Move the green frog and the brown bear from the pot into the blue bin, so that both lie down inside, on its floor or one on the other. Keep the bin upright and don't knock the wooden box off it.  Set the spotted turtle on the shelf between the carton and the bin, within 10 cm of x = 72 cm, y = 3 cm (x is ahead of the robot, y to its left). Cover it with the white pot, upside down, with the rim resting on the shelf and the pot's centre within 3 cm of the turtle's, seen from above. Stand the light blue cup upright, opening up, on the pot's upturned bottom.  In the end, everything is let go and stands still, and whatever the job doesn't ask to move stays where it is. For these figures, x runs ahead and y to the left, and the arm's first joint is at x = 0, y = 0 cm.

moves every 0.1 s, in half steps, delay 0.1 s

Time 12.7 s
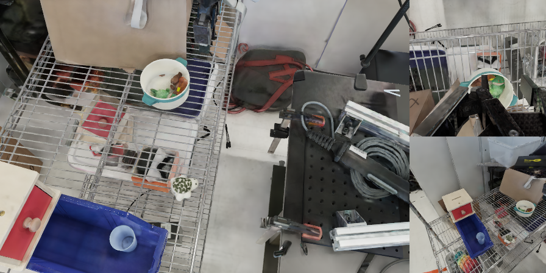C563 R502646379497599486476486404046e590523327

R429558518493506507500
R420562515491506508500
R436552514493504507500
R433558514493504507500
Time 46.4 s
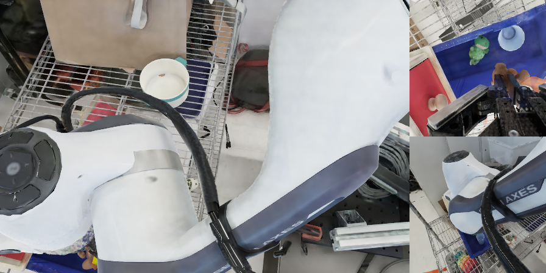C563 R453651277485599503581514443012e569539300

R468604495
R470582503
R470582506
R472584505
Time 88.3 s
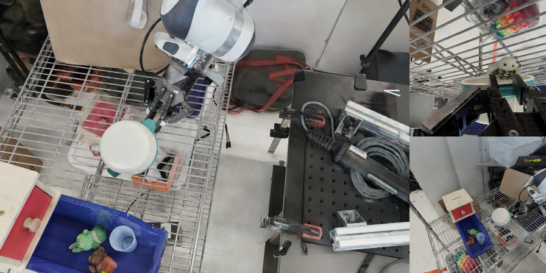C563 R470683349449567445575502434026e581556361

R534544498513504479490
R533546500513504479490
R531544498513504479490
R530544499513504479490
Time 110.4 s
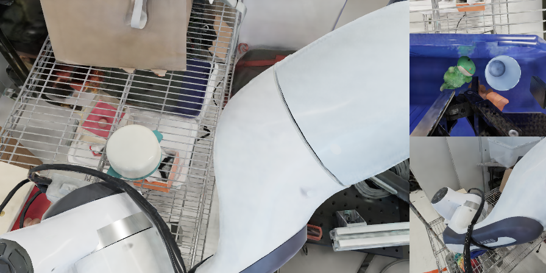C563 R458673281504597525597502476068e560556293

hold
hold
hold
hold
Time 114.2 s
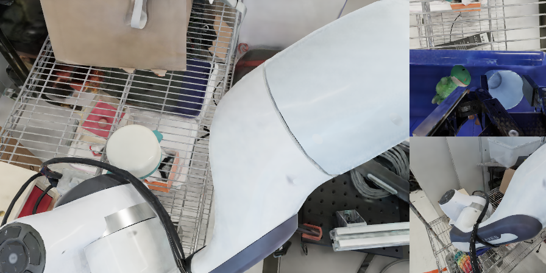C563 R460678284506597523597499475048e559558295

R499476499
R503480500
R507482502
R507484502
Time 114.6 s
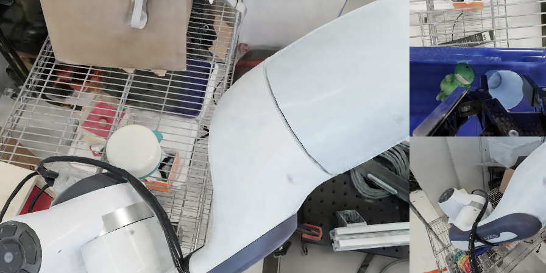C563 R459677284505597523597500475048e559558295

R507484502
R507484502
R508484503
R507486502
R507488502
R506492500
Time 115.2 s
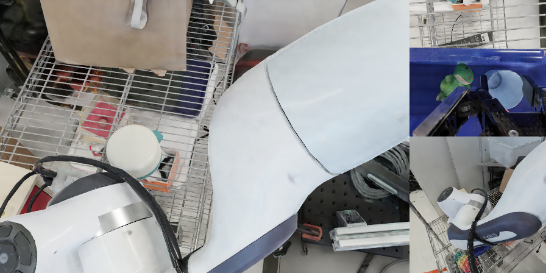C563 R459676284507597524597499475048e559558295

R504496502
R504498502
R503502503
R503502503
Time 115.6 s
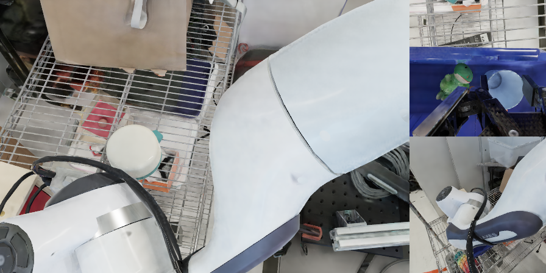C563 R459675284507597524597499475048e559557294

R503502503
R503502503
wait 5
R499480496
R499462493
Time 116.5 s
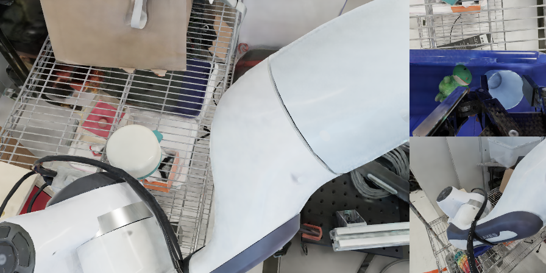C563 R460675284507597524597499475048e559556294

R498424489
R500392486
R502362487
R503344489
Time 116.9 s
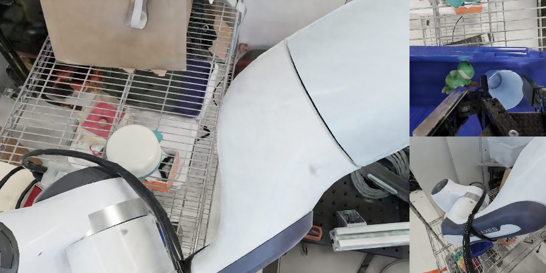C563 R459665283506597524597500475048e562552294

R504340507
R502342523
R500380547
R498416568497500497490
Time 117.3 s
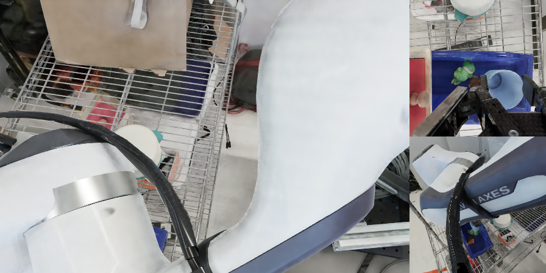C563 R460638284506597525597500475048e568542296

R496446583497500494490
R497474566497500494490
R498496571496500493490
R498510574496500493490
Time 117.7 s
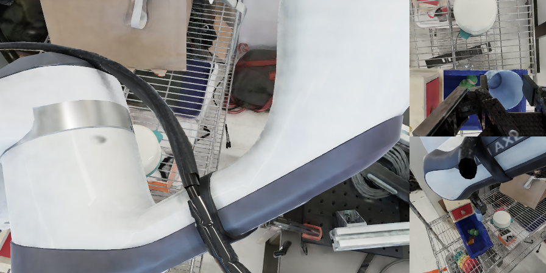C563 R460631295508597524597498475048e570538299

R497516585496500493490
R497516569497500494490
R495526571497500494490
R495536571496500493490
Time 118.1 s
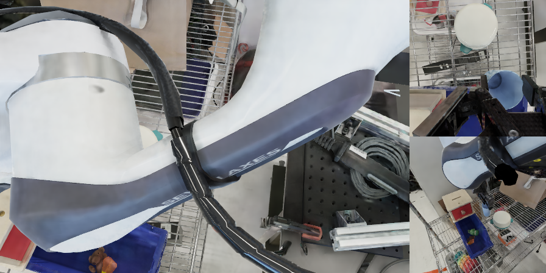C563 R461632306511597523597495475048e570538303

R493546578496500493490
R492544565497500494490
R490552565497500494490
R487558565496500496490
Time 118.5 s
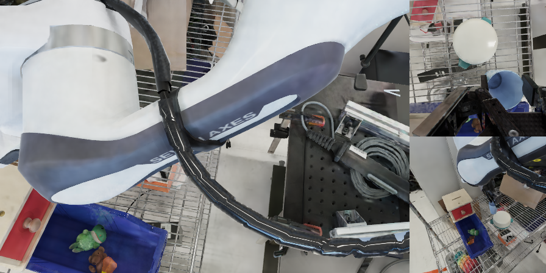C563 R462636317515596522596491475048e569540307

R484564570496500496490
R478556559
R474564557
R470570553497498503490
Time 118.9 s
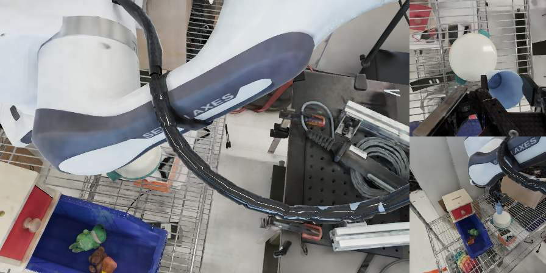C563 R465643327519596522596487475048e567542310

R470572550
R469574543
R469570534
R470562526
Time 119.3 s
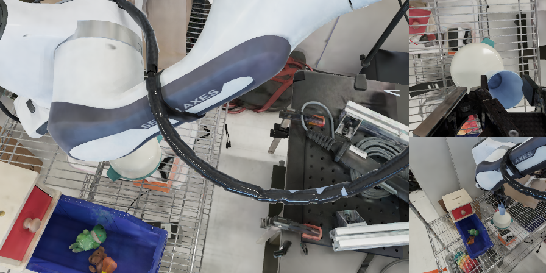C563 R465651334520596521596486475048e565546313

R470544517
R471538513
R471534510
R471534510
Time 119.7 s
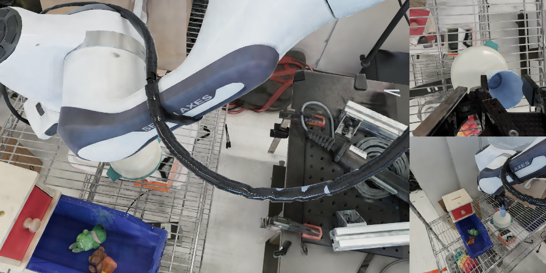C563 R464657336520596521596486475048e563548314

R471536510
R471538510
R471538510
R471536510
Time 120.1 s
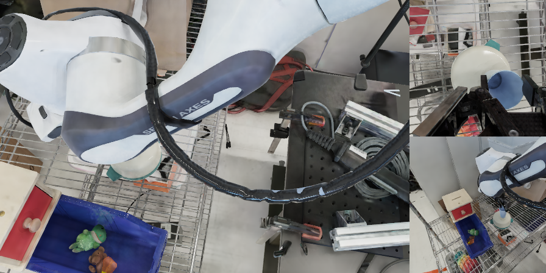C563 R464660336520596521596486475048e562549314

R473530509
R473524509
R473518509
R473516509
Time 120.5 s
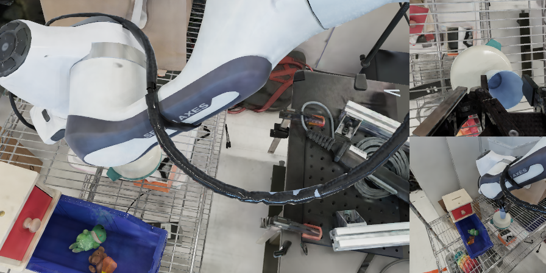C563 R464662336520596521596486475048e562550314

R473516509
R476514509
R481512507
R489508502
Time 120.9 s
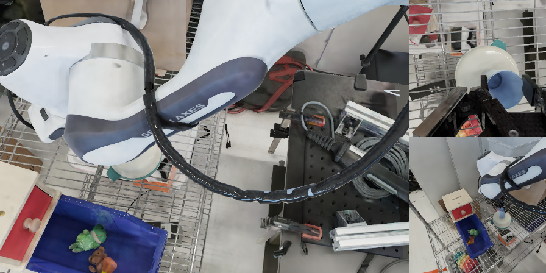C563 R462663337518596520596487475048e561552315

R493502498
R497498497
R502498496
R504498499
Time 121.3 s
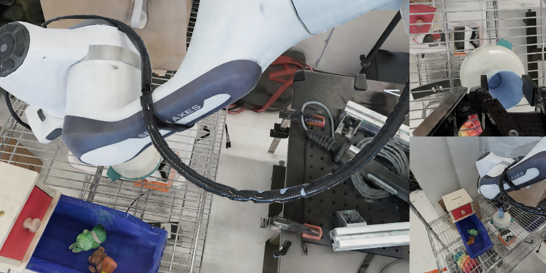C563 R460664337517596521596488476048e560554315

R506498500
R506498500
R506498500
R506498500
R506498500
R506498500
R506498500
R506498500
R506498500
R506498500
R506498500
R504498499
R504498499
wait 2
R503498500499500499527
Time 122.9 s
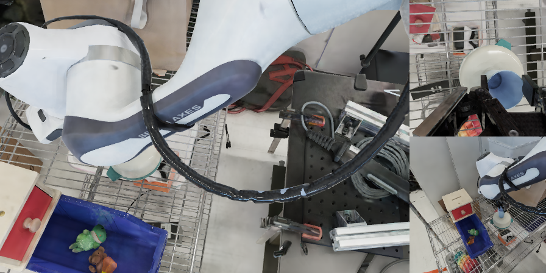C563 R461664337518596521596488476048e560554315

R501498499500500500527
R501498499500500500527
R500498500500500500520
R500498500500500500511
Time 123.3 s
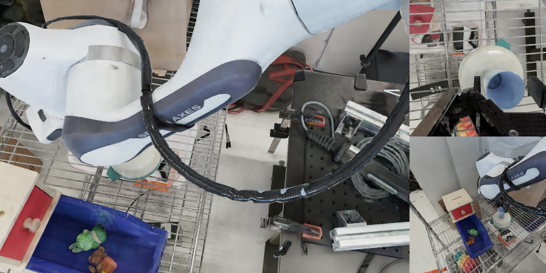C563 R461664337518596521596487476068e560554315

hold
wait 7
R500482497
R499464496
R502430496500500500514
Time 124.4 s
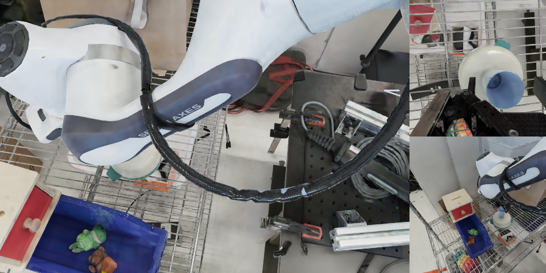C563 R461663337518596521596487476074e561553315

R504402496500500500514
R530390502500500500513
R555388509
R586404515
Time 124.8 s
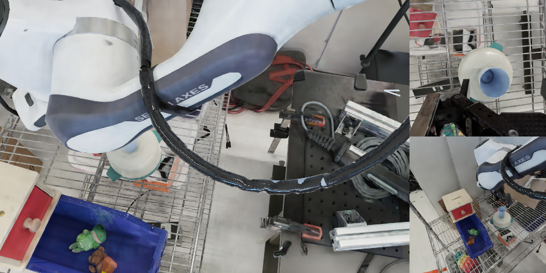C563 R462650337518596521596488475088e564547315

R610418520
R590448517
R561472509
R527492502
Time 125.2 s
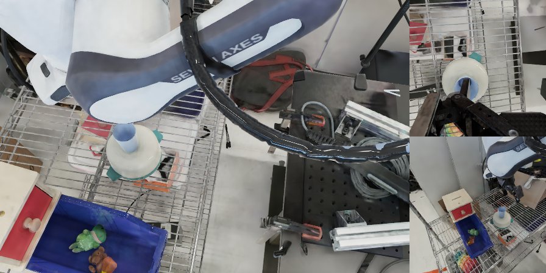C563 R475638340520596521596486474088e574534315

R504506499
R490510501497496506500
R484510504498498507500
R484506504
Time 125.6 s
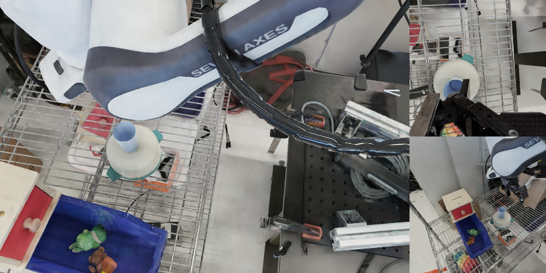C563 R478637339520596521596485475088e577531315

R489502502
R493500501
R496500501
hold
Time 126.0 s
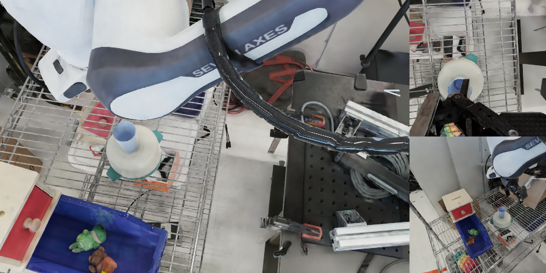C563 R477638340518596521596488475088e577531315

hold
hold
hold
hold
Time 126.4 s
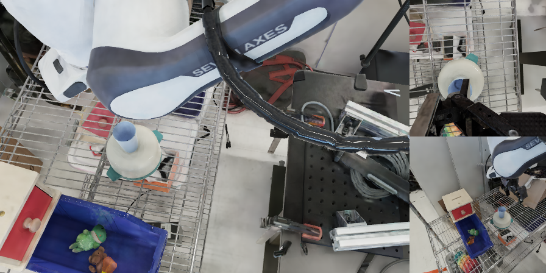C563 R477638340518596521596488475088e577531315

hold
hold
hold
hold
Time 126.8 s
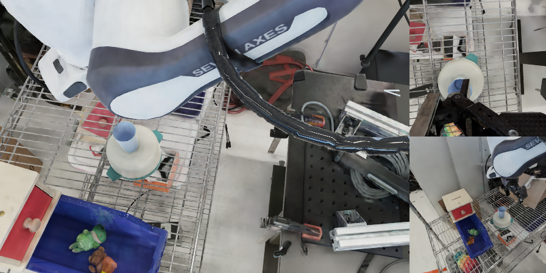C563 R477638340518596521596488475088e577531315

hold
hold
hold
hold
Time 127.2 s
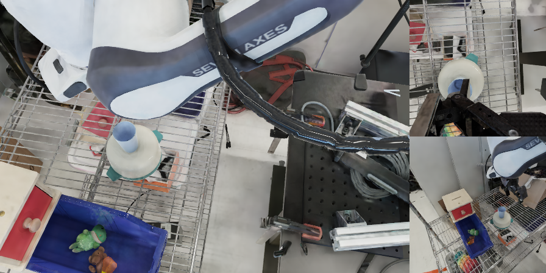C563 R477638340518596521596488475088e577531315

done
